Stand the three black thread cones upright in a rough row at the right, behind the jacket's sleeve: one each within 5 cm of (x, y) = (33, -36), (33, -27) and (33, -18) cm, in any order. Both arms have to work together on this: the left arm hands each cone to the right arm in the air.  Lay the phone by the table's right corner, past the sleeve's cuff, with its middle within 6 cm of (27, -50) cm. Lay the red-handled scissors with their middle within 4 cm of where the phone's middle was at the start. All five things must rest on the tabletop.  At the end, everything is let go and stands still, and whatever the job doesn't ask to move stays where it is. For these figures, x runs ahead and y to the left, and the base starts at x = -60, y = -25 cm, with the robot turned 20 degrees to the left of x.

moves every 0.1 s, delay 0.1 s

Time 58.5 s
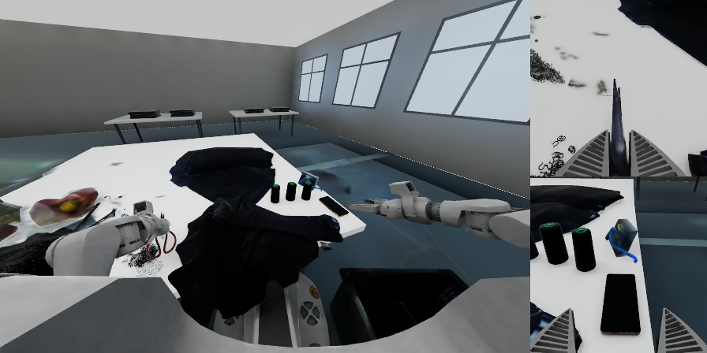C530 R605614378467553578592500539091e620566228 L386632362469567568591498542019e421597231 E500530

L520515481493512499490e455470475
L497506490497503502490
L493497500
L496496502
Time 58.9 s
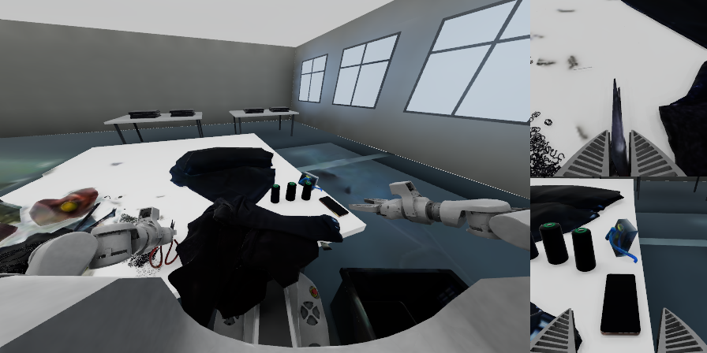C530 R605614378467553578592500539091e620566228 L394637356480573566596500529019e406588223 E500530

L496496502
L496496502
L496496502
L497497501
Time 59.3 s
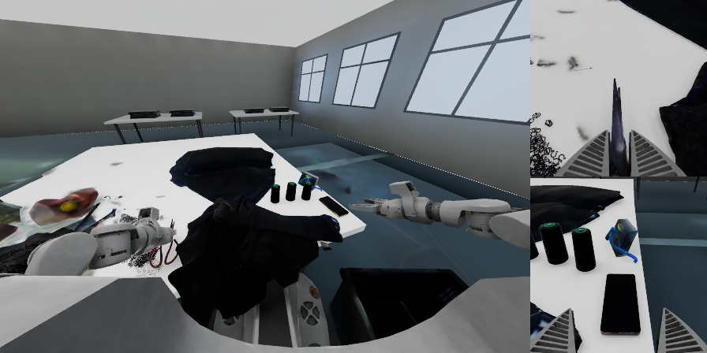C530 R605614378467553578592500539091e620566228 L394637356480572566596500529019e406587222 E500530

L498498501
hold
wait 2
L500506501
L501513502
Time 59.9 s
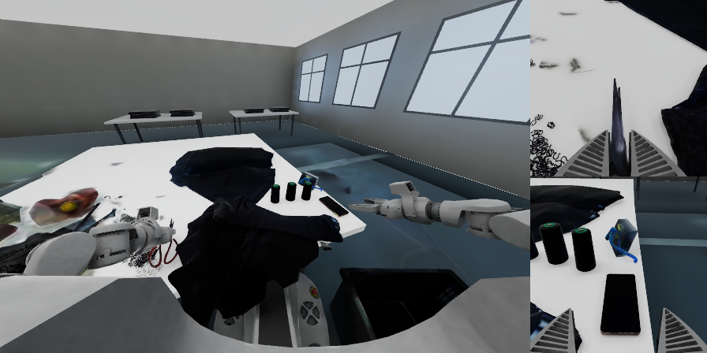C530 R605614378467553578592500539091e620566228 L393636357480572567596500529019e405587222 E500530

L502515500
L500511499e484487495
L500506498499500500527e485488496
L499504497499500500527
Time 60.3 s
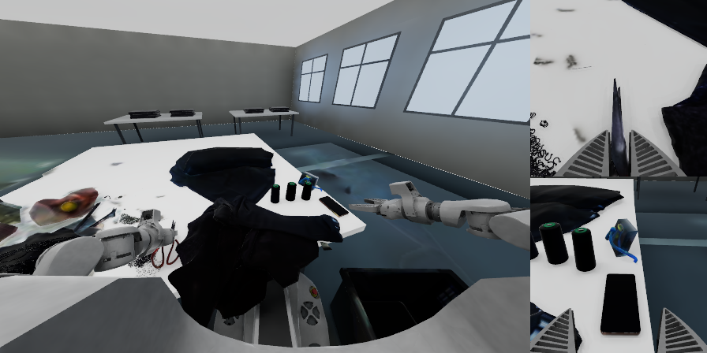C530 R605614378467553578592500539091e620566228 L393640358479571567596500530020e403585221 E500530

L502503498499500499523
L503503498499500499505
L502503499
L502503499
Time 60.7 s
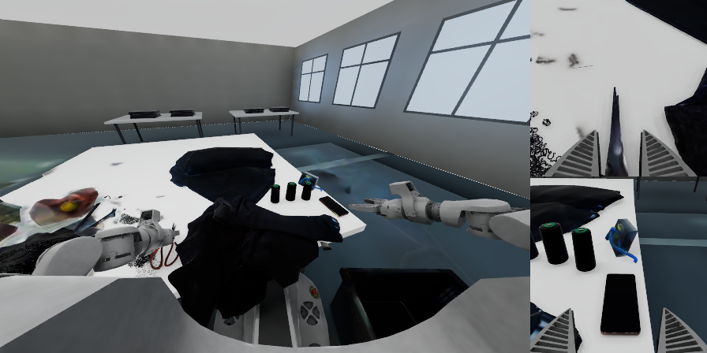C530 R605614378467553578592500539091e620566228 L393640358479572567595500530044e401584221 E500530

L502502499
L503489495502500501500
L504476491505500502500
L503462483510500503500e499481459
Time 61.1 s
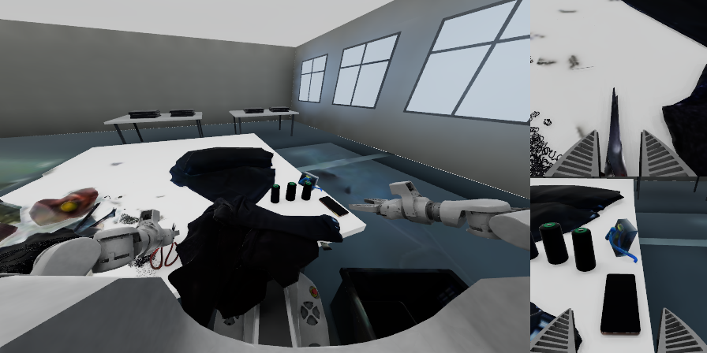C530 R605614378467553578592500539091e620566228 L393637356479570568595500530044e402583218 E500530

L503454477513500503500e502473445
L501464476510500504500
L500475479508500503500
L499488488504500502500
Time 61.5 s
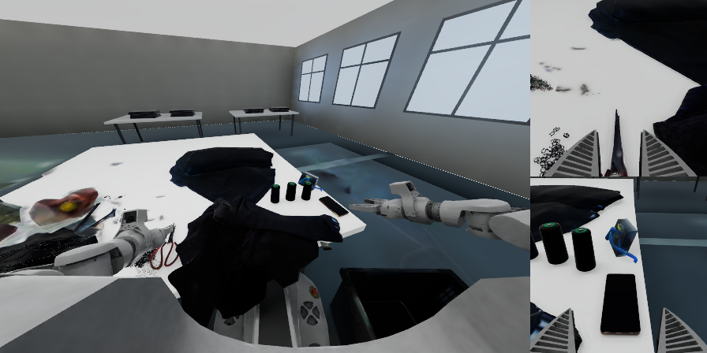C530 R605614378467553578592500539091e620566228 L394622350477559577596499529044e403576203 E500530

L499497494
L498499499
L498499499
L498499499
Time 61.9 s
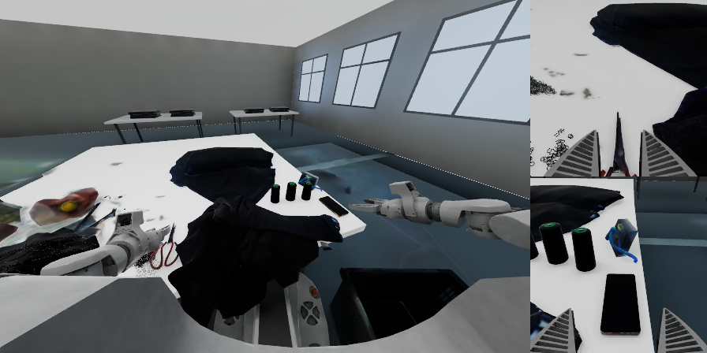C530 R605614378467553578592500539091e620566228 L394619348476556579596500529044e404573197 E500530

L498500499
hold
hold
hold
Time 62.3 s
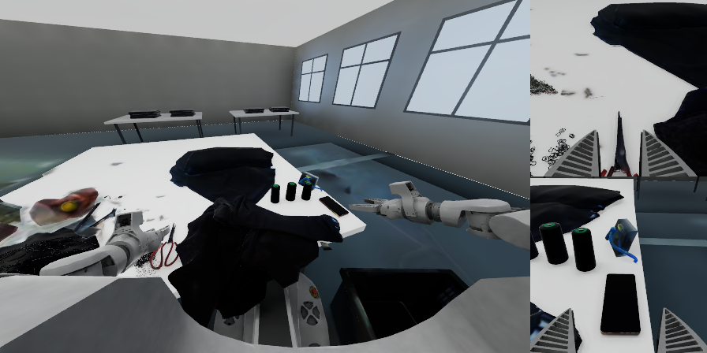C530 R605614378467553578592500539091e620566228 L394619347476556579596500529044e404573197 E500530

hold
hold
hold
hold
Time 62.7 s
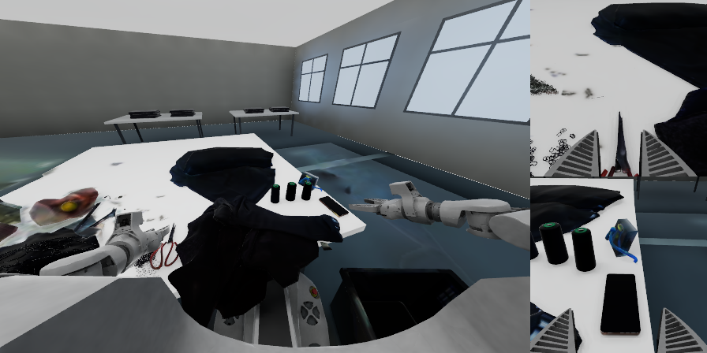C530 R605614378467553578592500539091e620566228 L394619347476556579596500530044e404573197 E500530

hold
hold
hold
hold
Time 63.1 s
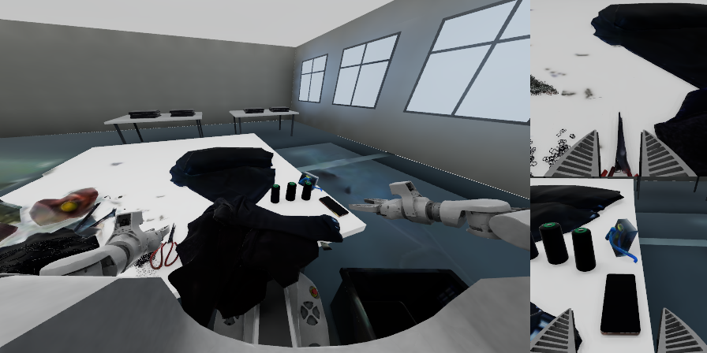C530 R605614378467553578592500539091e620566228 L394619347476556579596500529044e404573197 E500530

done
